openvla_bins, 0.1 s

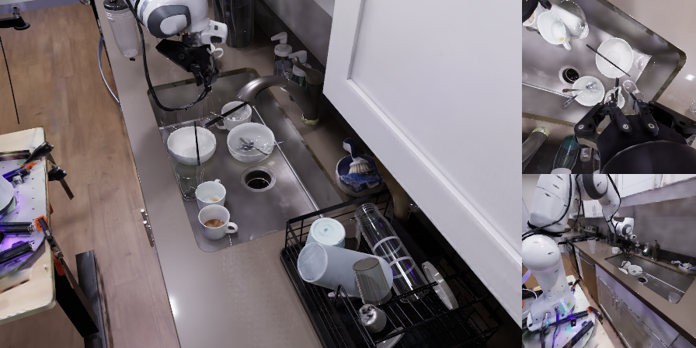R -178 -277 1284, 1 61 80, -72 -55 42, 37. Camera 805, 0 -70 -72

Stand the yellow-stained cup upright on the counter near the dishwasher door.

129 134 124 128 127 126 104
